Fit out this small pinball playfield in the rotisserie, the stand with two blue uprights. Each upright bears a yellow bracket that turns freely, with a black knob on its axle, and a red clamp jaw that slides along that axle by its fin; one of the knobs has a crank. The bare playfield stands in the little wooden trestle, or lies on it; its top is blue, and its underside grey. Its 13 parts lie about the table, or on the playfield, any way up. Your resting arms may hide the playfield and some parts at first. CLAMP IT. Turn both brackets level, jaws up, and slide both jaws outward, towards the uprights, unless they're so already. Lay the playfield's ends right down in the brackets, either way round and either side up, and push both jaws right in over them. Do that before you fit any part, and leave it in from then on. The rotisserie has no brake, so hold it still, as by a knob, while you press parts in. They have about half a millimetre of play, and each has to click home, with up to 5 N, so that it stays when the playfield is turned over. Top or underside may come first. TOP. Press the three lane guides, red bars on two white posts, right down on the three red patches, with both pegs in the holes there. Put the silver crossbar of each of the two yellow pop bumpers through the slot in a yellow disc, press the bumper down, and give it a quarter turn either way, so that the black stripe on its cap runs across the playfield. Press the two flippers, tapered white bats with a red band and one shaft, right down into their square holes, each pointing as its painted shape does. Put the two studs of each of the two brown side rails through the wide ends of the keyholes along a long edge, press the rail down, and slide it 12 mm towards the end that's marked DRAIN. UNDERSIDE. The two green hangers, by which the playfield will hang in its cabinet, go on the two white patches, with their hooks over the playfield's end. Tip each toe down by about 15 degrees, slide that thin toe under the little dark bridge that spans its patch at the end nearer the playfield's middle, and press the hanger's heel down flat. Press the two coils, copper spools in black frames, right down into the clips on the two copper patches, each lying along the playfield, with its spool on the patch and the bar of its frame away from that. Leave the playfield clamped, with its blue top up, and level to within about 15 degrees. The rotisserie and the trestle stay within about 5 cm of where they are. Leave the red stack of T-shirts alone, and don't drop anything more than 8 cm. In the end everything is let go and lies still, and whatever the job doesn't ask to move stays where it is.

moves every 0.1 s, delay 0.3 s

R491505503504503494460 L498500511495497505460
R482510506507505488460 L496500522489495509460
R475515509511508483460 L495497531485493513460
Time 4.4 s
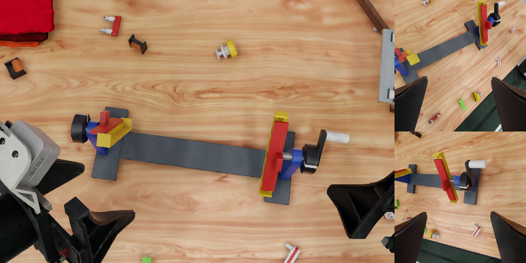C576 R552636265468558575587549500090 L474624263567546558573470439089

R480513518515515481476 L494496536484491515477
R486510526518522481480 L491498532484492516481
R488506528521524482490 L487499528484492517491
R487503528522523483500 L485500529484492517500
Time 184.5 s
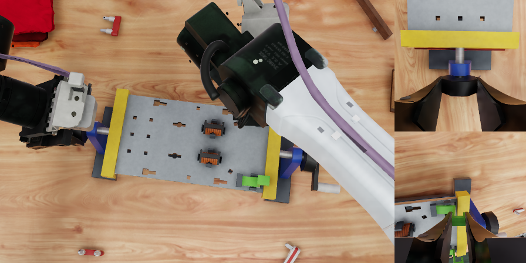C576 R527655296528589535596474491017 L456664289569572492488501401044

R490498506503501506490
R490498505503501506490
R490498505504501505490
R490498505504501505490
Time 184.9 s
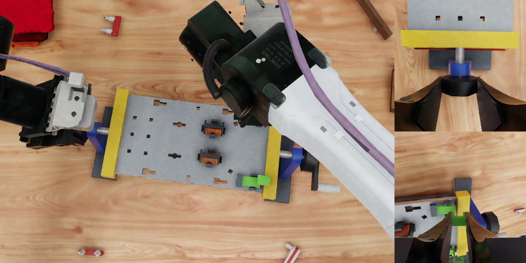C576 R527655296527590535596474491017 L456664289569572492488501401044

R490498505504501505490
R490498505503501505490
R490498505503501505490
R490498506503501505490
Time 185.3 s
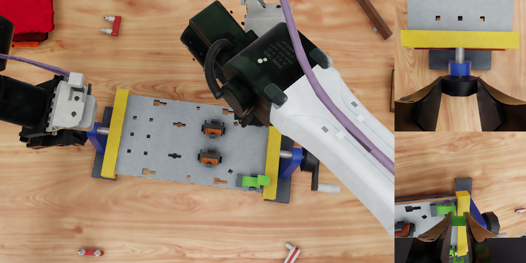C576 R527656296527590535596475490017 L456664289569572492488501401044

R490498506503501504490
R490498505503501505490
R490498505503501505490
R490499505503501507490
R490500505504501509490
R489500504504502512490
R489501504504502513490
R489502503503501514490
R489503503503501515490
R491504502502501515490
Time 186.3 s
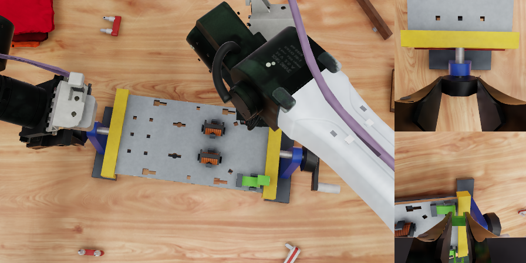C576 R527656296523591536597480489017 L456664289569572492488501401044

R492505501501500514490
R493506500500499512490
R494506499500498511490
R495507499499498509490
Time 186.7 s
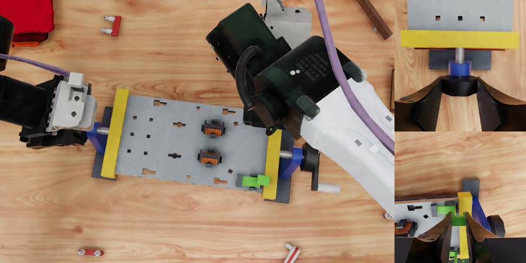C576 R528657296513592537599491486017 L456664289569572492488501401044

R496508498499498509490
R496507498499498506490
R496506498499498504490
R495506498498498502490
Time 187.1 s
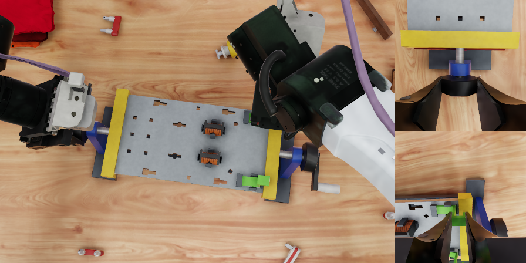C576 R528658296505593537599500486017 L456664289569572492488501401044

R495506498497498501490
R495506498497498501490
R495506498497498501490
R495506498497498501490
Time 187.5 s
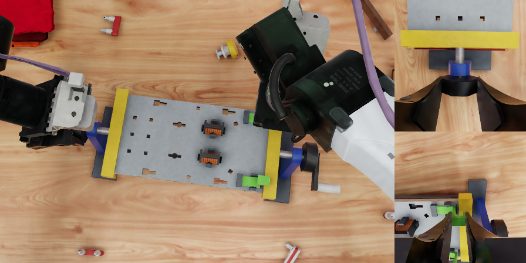C576 R528658296503592538599503486017 L456664289569572492488501401044

R495506498497498501490
R495506498497498501490
R495506498497498501490
R495506498497498501490
R495506498497498501490
R495506498497498501490
R498503499499499501490
R501500500500500500490
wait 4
R501500500500500500517
R501500500500500500517
R501500500500500500516
R507501497499501496500
R508501496499501496500
R508501496499501496500
R508501496499501496500
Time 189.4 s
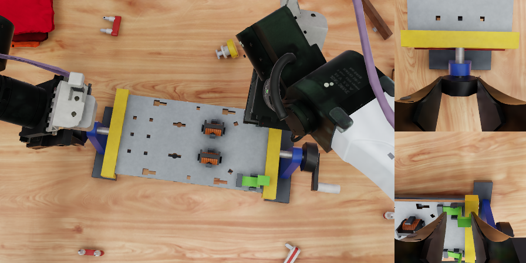C576 R526658297499592539599507486033 L456664289569572492488501401044

R508494496499501496500
R507488496498501497500
R507481496498500497500
R507474496499500497500
R507469496498500497500
R507467495498500497500
R508475494498500496500
R509486491496500495500
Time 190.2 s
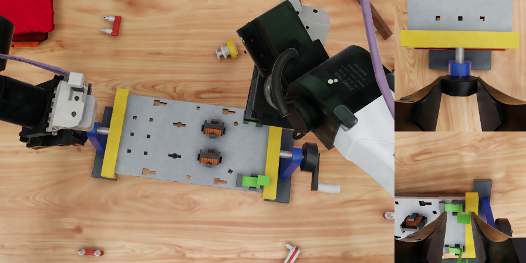C576 R526652297498591540599508486033 L456664289569572492488501401044

R511497489495500494500
R511498490495500495500
R509497493497500495500
R508497494497500496500
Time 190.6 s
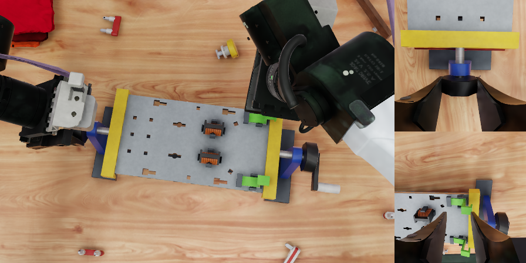C576 R526648297498591541599508486033 L456664289569572492488501401044

R508497495498500496500
R507498496498500496500
R506500498498500497500
R505501499
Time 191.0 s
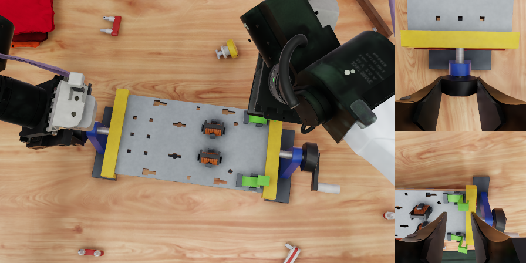C576 R526647296499592539599507486033 L456664289569572492488501401044

R503502501
R501503501
R500503501
R500503501
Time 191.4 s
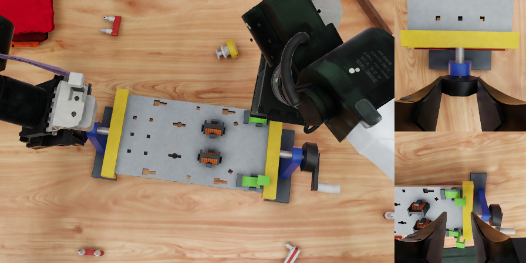C576 R527646295501593538599505486033 L456664289569572492488501401044

R500503501
R500502501
hold
hold
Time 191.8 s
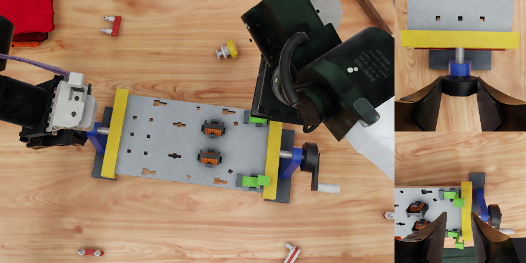C576 R528646295502593538599504486033 L456664289569572492488501401044

R496496489501492499467
R494490477502485499467
R492485466503479498478
R491479458504475499500
R490473457505473501500
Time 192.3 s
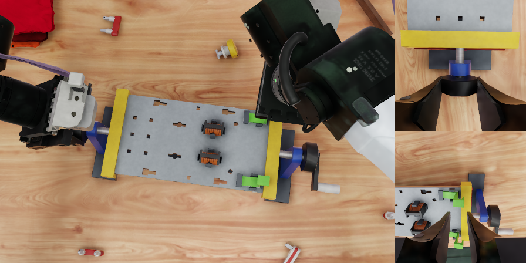C576 R527647293501593537600502492000 L456664289569572492488501401044

R492475457504473500500
R492481456502473499500
R492488456500473499500
R495494464498479499500
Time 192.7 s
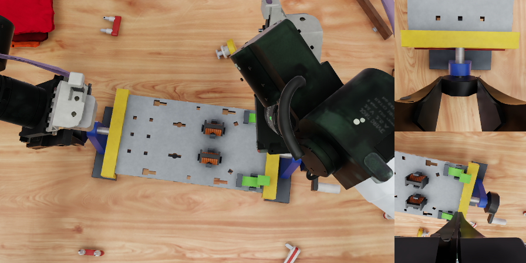C576 R524639282492590542599500517000 L456664289569572492488501401044

R499506475498487500500
R500514484497492501500
R500520488497495501500
R495515492499496503500
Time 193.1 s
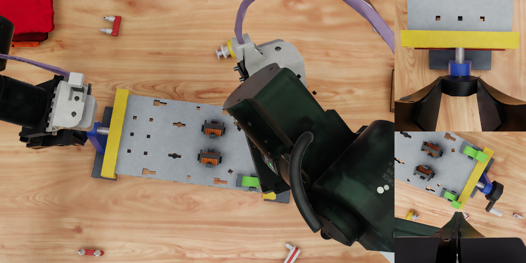C576 R522637274487590542594498534000 L456664289569572492488501401044

R492509495501497505500
R492506496501497506500
R493505496501498506500
R493505496501498506500
